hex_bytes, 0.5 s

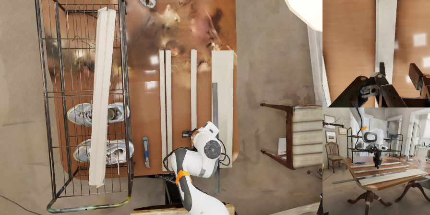R 268 1097 -227, 1 100 1, -100 1 0, 42. Camera 1122, 9 99 -9, 100 -9 0

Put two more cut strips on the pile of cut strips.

7F979785C80B8097F2845
